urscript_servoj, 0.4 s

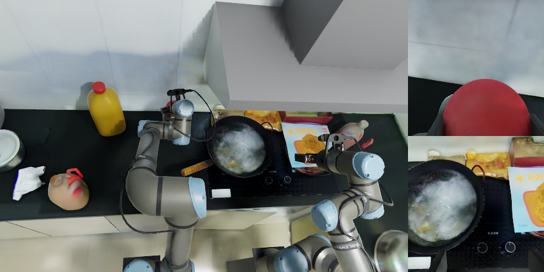R joints -72 -54 -110 -78 84 16, 378 -353 426, 49 2 -87, 0 -100 -2, 88. L joints -94 -121 -91 -26 99 -12, 771 149 158, 56 10 -82, 17 -98 0, 84. Camera 14 211 1292, 46 -16 -87, -7 -99 14
servoj([-1.2585, -0.9467, -1.9262, -1.3558, 1.4585, 0.2795]) # right
rq_move(0) # right
servoj([-1.6444, -2.1093, -1.5809, -0.4585, 1.7204, -0.2101]) # left
rq_move(9) # left

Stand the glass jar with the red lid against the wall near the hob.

servoj([-1.7409, -2.1896, -1.4760, -0.4706, 1.6904, -0.1687]) # left
rq_move(127) # left
